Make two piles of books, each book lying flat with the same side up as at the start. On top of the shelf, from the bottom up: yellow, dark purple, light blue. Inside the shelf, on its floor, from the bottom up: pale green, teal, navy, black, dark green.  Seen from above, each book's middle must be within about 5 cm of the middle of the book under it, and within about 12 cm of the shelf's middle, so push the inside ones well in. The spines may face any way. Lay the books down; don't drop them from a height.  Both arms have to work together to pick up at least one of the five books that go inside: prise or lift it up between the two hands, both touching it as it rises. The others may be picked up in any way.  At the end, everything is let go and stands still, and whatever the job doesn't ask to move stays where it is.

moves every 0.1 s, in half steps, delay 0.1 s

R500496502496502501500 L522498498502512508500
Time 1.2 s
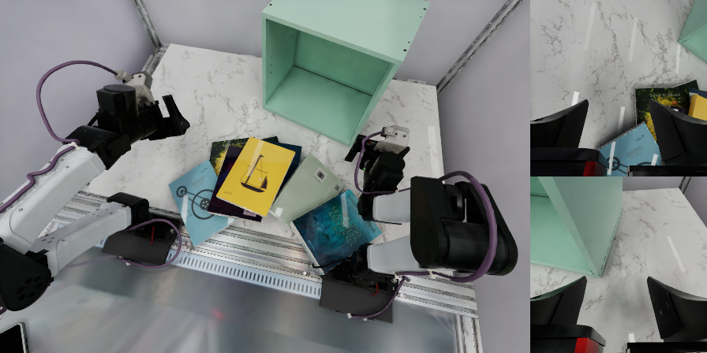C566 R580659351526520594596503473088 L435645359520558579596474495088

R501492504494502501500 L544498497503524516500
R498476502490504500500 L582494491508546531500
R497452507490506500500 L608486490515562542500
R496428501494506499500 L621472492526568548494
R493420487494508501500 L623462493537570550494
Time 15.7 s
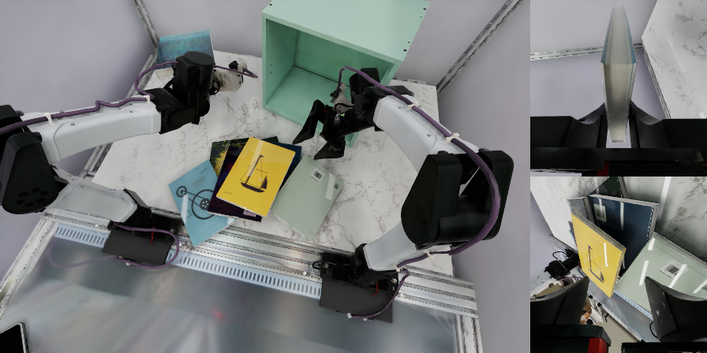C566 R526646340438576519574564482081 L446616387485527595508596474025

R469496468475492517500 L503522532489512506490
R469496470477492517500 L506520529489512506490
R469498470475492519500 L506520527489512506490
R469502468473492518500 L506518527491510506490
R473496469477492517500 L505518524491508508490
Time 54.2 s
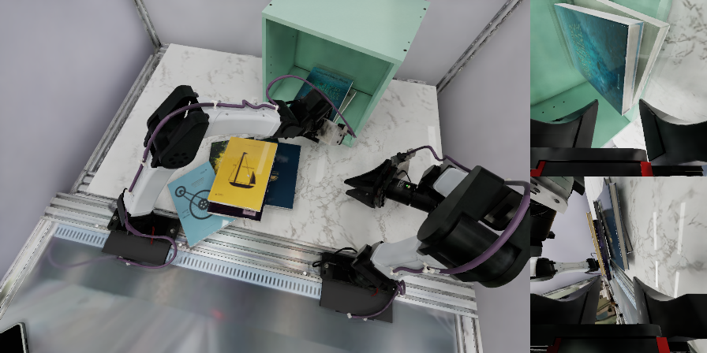C566 R556655316425538554530593477046 L533658379544566561471575440057

L352456398418490480479
L334470399410484482486
L325502393405482485477
L324528381400482490486
L324542369398480490478
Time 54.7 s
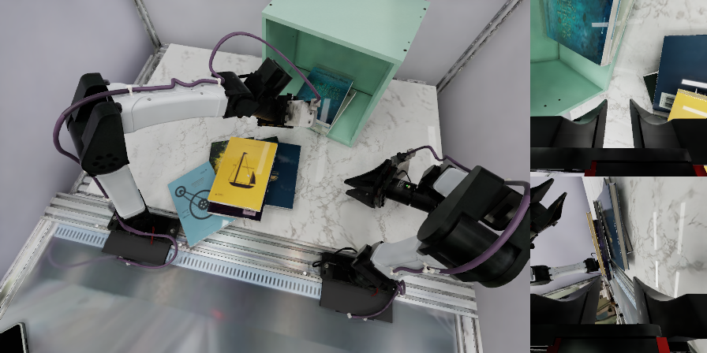C566 R556655316425538554530593477046 L507646365551577537487549414027

L329534364399478486487
L335528360402472479481
L340522357403468475490
L373524369410470471496
L406528380416472468500
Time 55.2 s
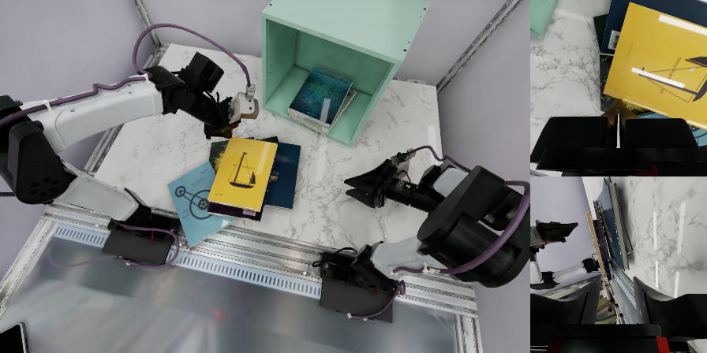C566 R556655317425538554530593477046 L474648348557582510511504401000

L452530406430482469500
L481530426441490473500
L499518445459498478500
L506508458470500484500
L505508464475502489500
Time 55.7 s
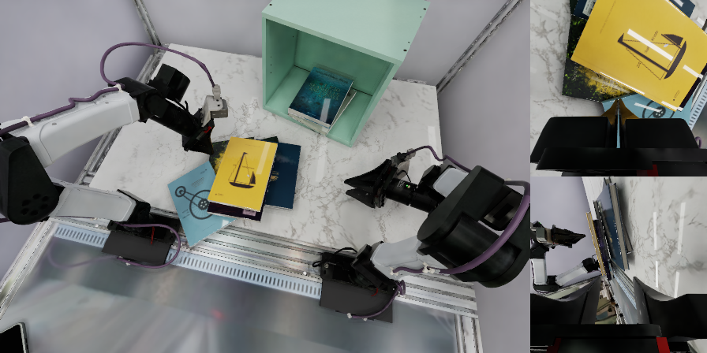C566 R556655317425538554530593477046 L465652339567574497523475406000

L504508469480502492500
L500508471482502493500
L501510473482502493500
L499508478485502495500
L500504482487500497500
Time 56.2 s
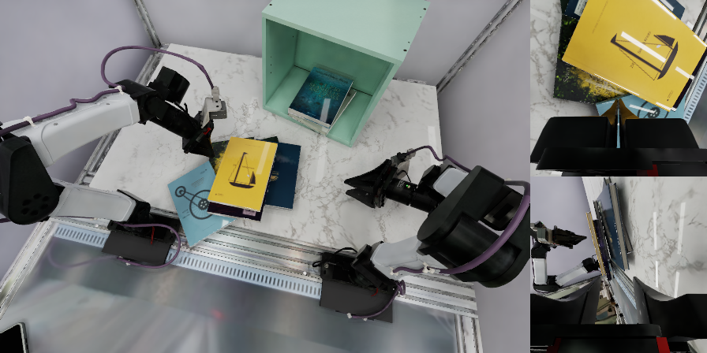C566 R556655316425538554530593477046 L465652336570572493521470407000

L499504486490500500500
L498504488494500501500
L497504495
L497502496
hold
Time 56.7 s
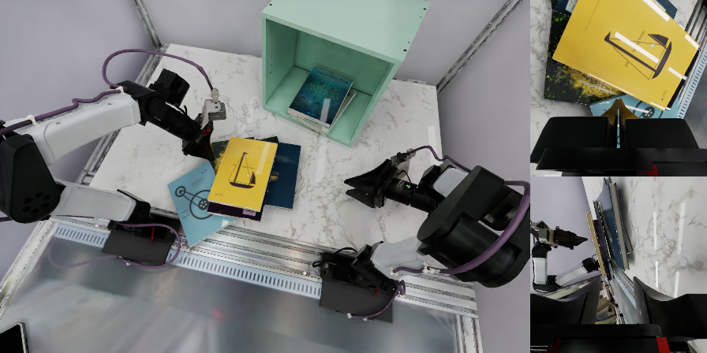C566 R556655316425538554530593477046 L465652334570570490521466408000

hold
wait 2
L499514496
L498530490
L503538487
L511532492
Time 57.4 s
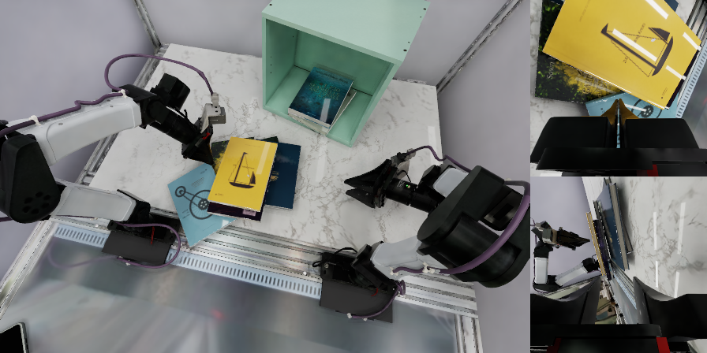C566 R556655317425538554530593477046 L464656332569571487522463410000

L527512503509500496500
L538500506511502496500
L545492509513500495500
L545492509512498498500
L545492509512498498500
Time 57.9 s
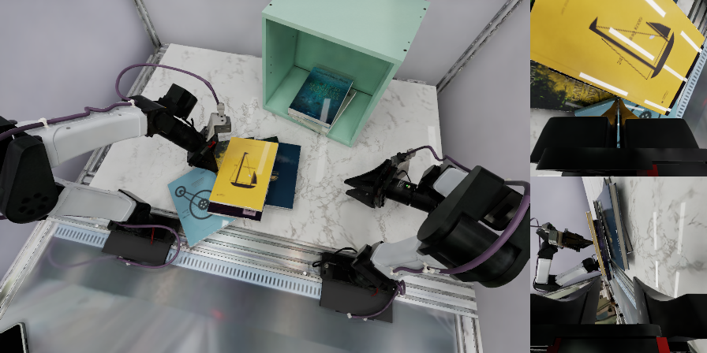C566 R556655317425538554530593477046 L468659329569571486521461410000

L547490509512498498500
L549490510510498498500
L549490512509496496500
L540490518511496496500
L531490524511496496500
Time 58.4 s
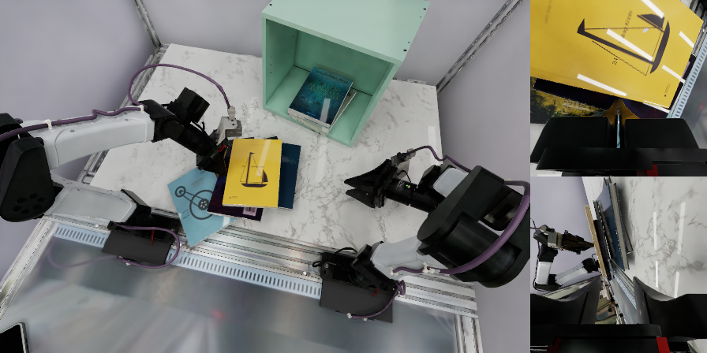C566 R556655317425538554530593477046 L474659326569571485521461410000

L508474529513496495500
L488460533514498497500
L479436535514498497500
L474412532513500495500
L482426522513504495500
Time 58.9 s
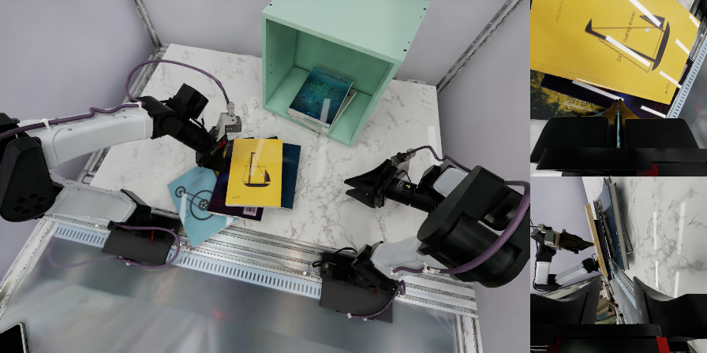C566 R556655317425538554530593477046 L473656328569571487524461411000

L491450508511506496500
L496478499508506498500
L500486500506506499500
L503484505509506496500
L504482509509506496500
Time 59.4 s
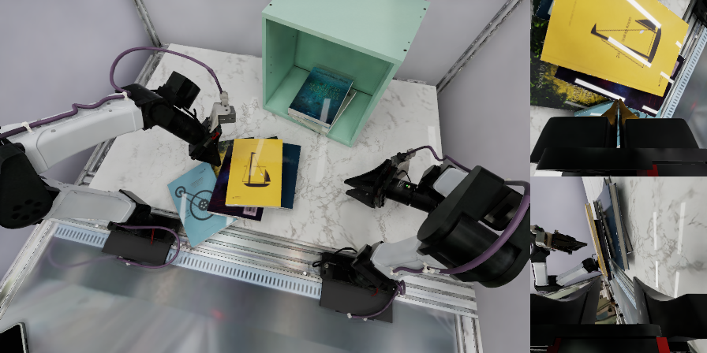C566 R556655317425538554530593477046 L471650329569572488524462411000

L506482509509504494500
L506484509509502494500
L505490505505502497500
L503494505
L503498505
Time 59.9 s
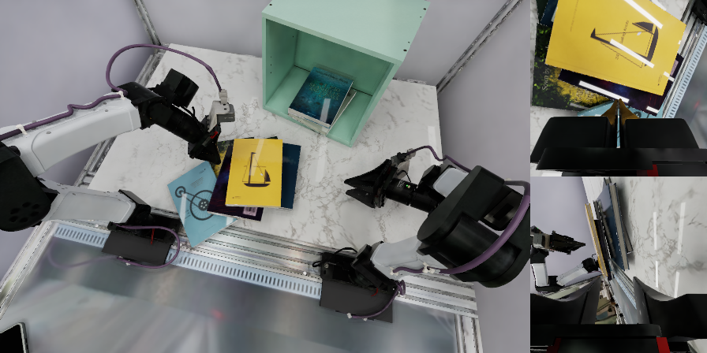C566 R556655317425538554530593477046 L471648330570571489521465409000

hold
L500504500
L500504500
L500504500
L500504500
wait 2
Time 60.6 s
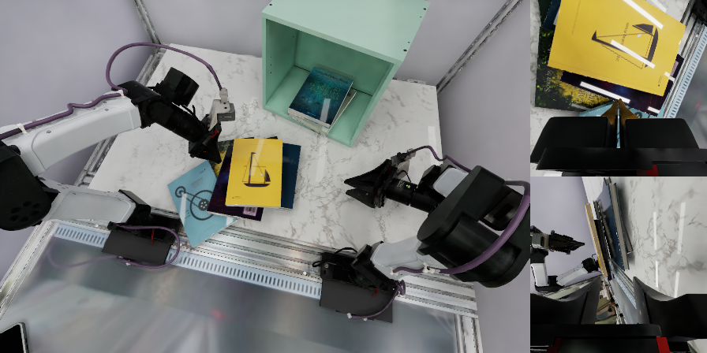C566 R556655317425538554530593477046 L471648330570571489521466408000

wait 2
L510500490506500509500
L518500480509502516500
R500500500500500500507 L535498462521504532514
R500500500500500500507 L546496454532502545509
R500500500500500500508 L547498450541494551517
L541504453546486554507
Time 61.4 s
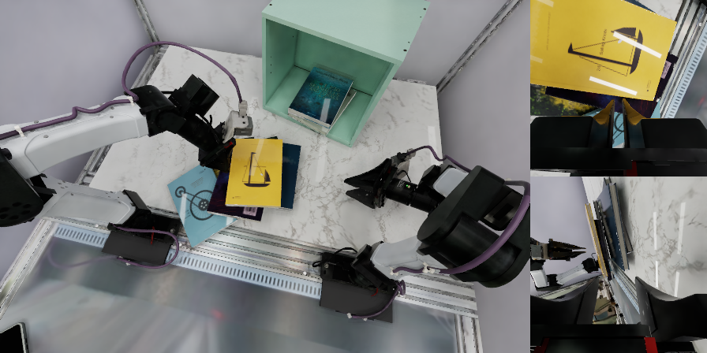C566 R556655317425538554530593477053 L479646322560579489513476404010

L532512459554476554519
L529512463562472553513
L529508463572470544522
L531502463579470539513
L534502465592470530522
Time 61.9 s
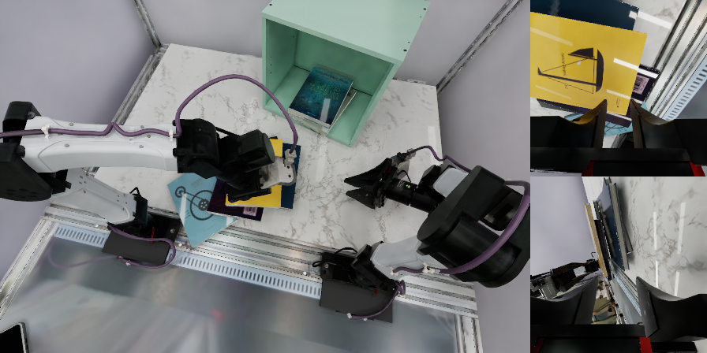C566 R556655317425538554530593477055 L491648305535593512511509401037

L538498468601474522514
L535500481610480516514
L533496493617488511505
L524490516613494505500
L517482531609500502500
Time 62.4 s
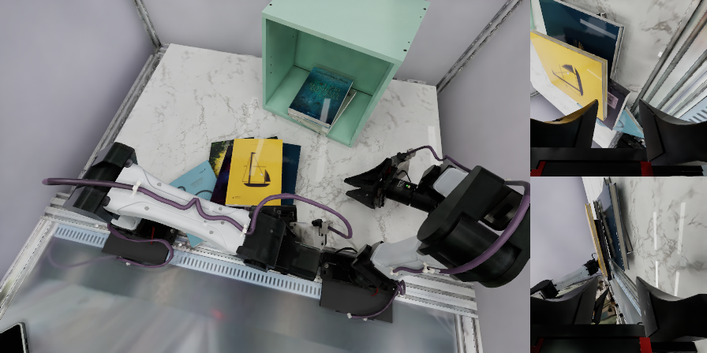C566 R556655317425538554530593477055 L502654291520579558506558419058

L505470544590502500500
L502460549575502499500
L502454540554502495500
L504452530539504492500
L502458522529504492500
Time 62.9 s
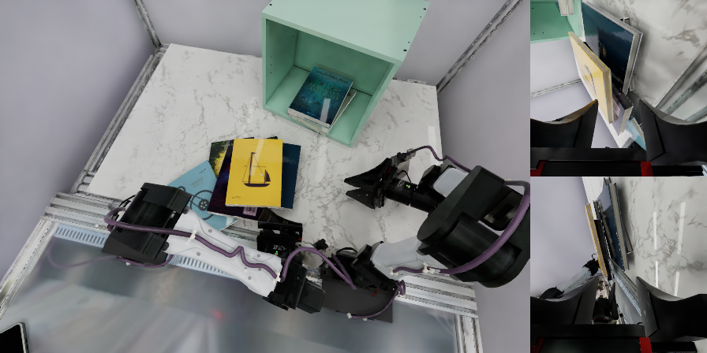C566 R556655317425538554530593477055 L503657293517554583501584445058

L502462518525504493500
L501464516523504493500
L503466516521504494500
L503470514520504496500
L504476511516504497500
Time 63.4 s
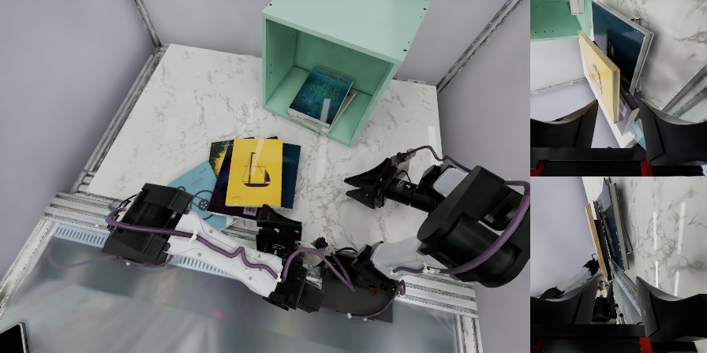C566 R556655317425538554530593477055 L503655295517549586503587450058

L506482507511504496500
L505488503507504496500
L504494501
hold
hold
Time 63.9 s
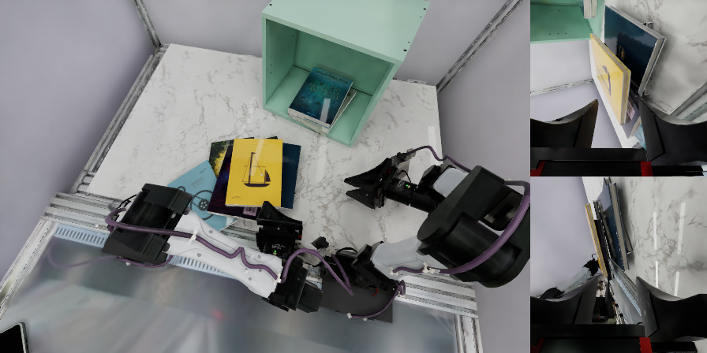C566 R556655317425538554530593477055 L504652296520543588503590456058

hold
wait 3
L503508514
L508514529
L510518539500500500500
L514514546
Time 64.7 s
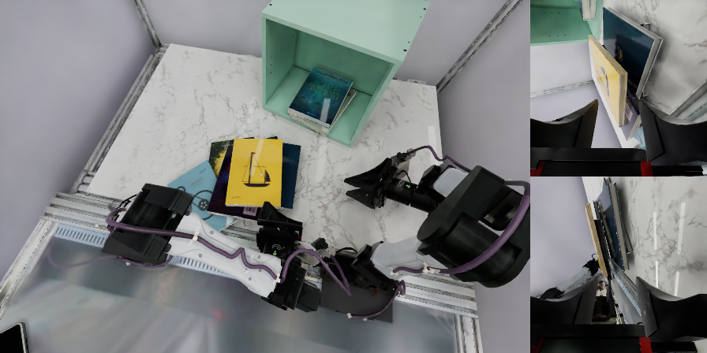C566 R556655317425538554530593477055 L504654297520543588502590456058

L516506550501500494500
L517502545500500492500
L519500543500500492500
L521502543500500492500
L519504543501500494500
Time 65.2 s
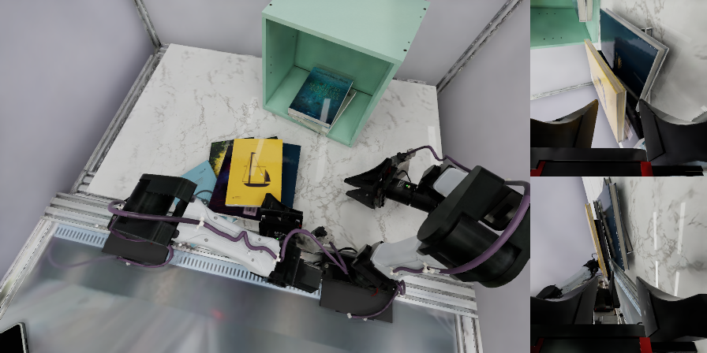C566 R556655317425538554530593477055 L505658305520543588502590456058

L516504546
L516500538501500494500
L514494530501500494500
L514490520501500494500
L509488514501500494500
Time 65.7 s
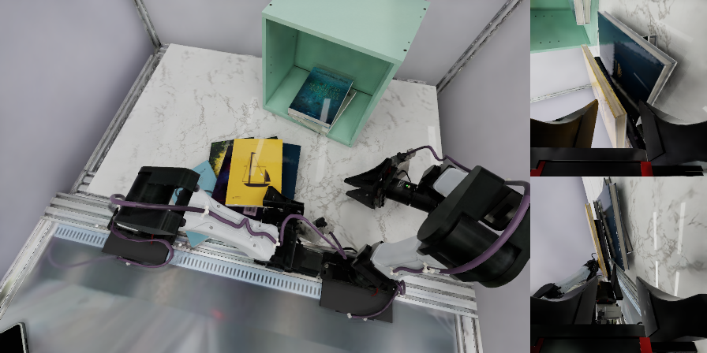C566 R556655317425538554530593477055 L507661310519543588501590456058

L504486511501500494460
L502486512501500494460
L502486512501498494460
L503508504488496492472
L502520500485496495475
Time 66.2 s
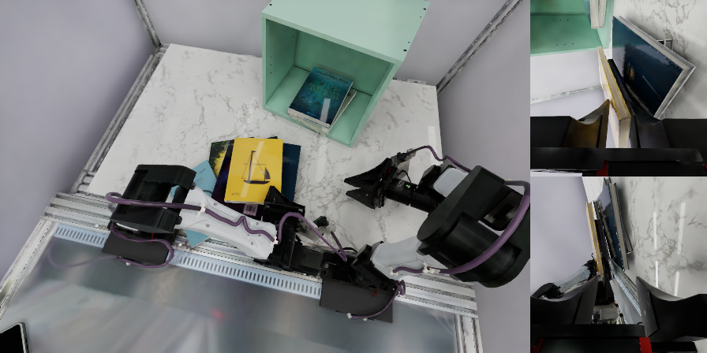C566 R556655317425538554530593477055 L508656312522535591500593464024

L502526498483496495476
L503526493483498495477
L502526491483498495477
L500506488493498495490
L500484488505498495490
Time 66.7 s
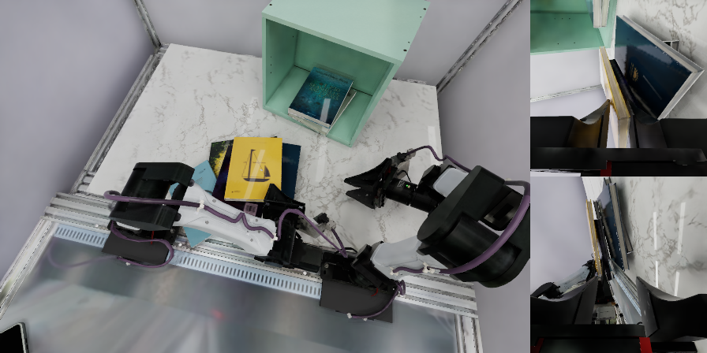C566 R556655317425538554530593477055 L507655314521535591501593464023

L498464490517496494490
L497444495529496494490
L499428496528498496490
L499426494523500501482
L500422492516502501485
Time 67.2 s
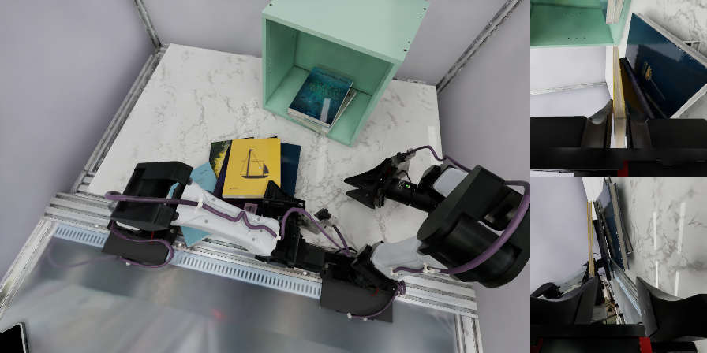C566 R556655317425538554530593477055 L507649314518530594506595469015

L502408491517504505485
L503416493520506506485
L501426496522508506490
L500434498524508507490
L500438498526510507490
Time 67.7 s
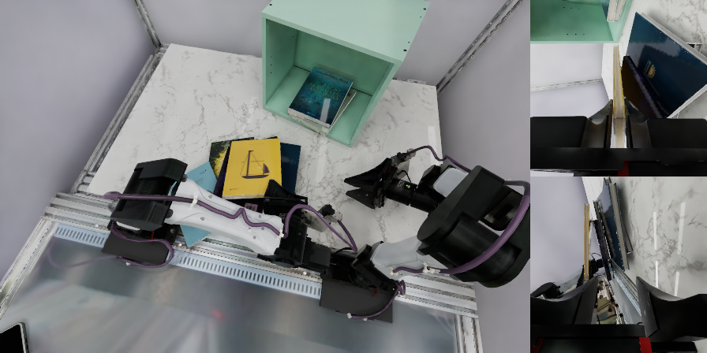C566 R556655317425538554530593477055 L507646313517533593509593465015

L500438498526510507490
L502438498526510507490
L502438500526510507490
L503440504526508505490
L502446510525506503490
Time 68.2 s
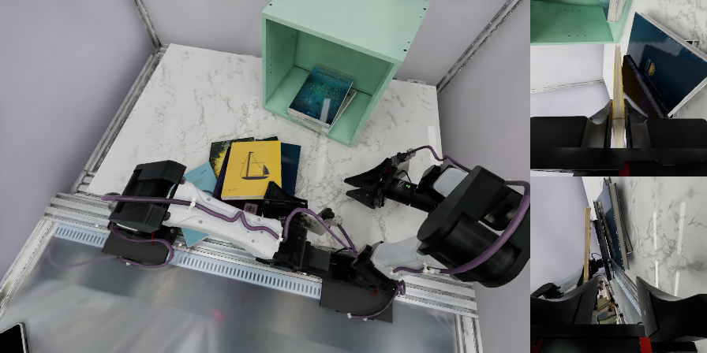C566 R556655317425538554530593477055 L507644312518533593507593465014

L501452514524504505490
L499460516524504507490
L499464516524504505490
L503468514523504501490
L502474512519504502490
